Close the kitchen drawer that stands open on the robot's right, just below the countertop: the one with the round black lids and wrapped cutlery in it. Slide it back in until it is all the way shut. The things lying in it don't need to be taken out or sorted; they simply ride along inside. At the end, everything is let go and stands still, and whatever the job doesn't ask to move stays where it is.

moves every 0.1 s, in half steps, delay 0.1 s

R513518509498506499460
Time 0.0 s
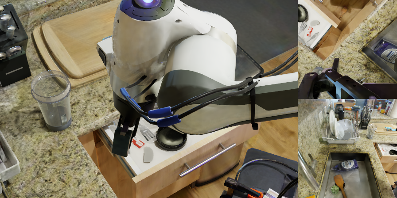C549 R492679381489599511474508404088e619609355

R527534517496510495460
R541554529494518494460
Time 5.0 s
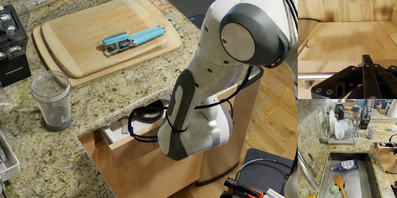C549 R519784457486596524416500446000e555627408

R438500593521498516500
R445500581517498514500
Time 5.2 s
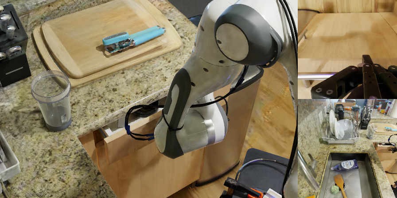C549 R516784461484595527416501446000e554629410

R457498563514498511500
R461494558512498510500
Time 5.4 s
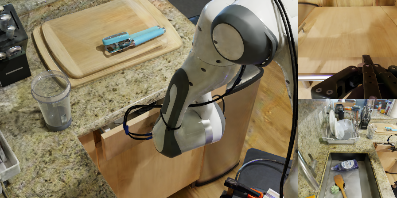C549 R514785466481594530416500446000e553631412

R460490555512498510500
R460488555512500510500
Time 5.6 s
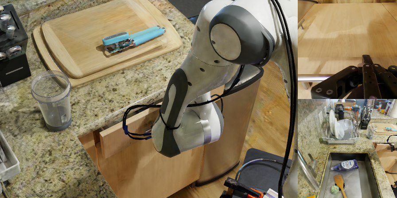C549 R513786467481593531416500446000e553632413

R462488552512500510500
R463488550512500510500
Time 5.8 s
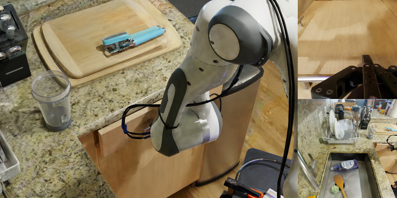C549 R512786469480593532416500446000e553633414

R465488547511498509500
R469488542511498509500
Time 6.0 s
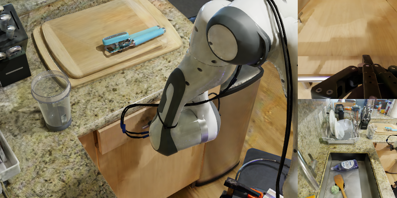C549 R510786471479592534416500446000e552634415

R471490538509498508500
R476492530507500507500
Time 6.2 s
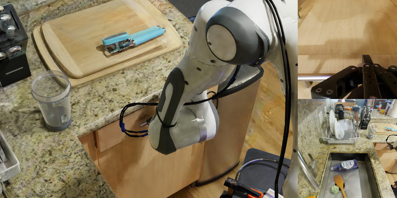C549 R509785474478591536416500446000e552635416

R483496520504500505500
R488498511
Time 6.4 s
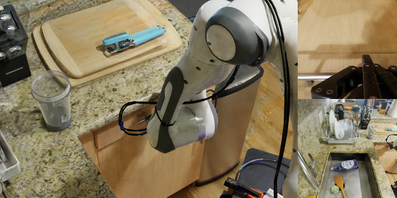C549 R508784475477590537416500446000e552636416

R490500508
R491500506
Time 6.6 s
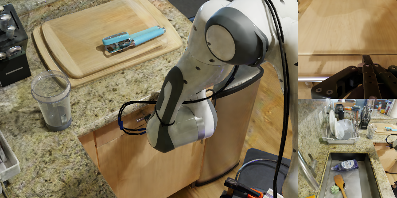C549 R507784476477590537416500446000e552636416

R491500506
R491500506
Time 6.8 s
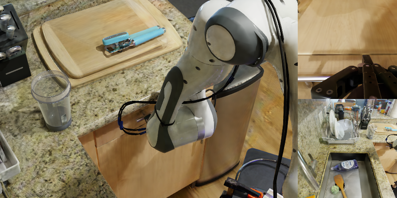C549 R507784476476590537416500446000e552636416

R495500504
R496500502
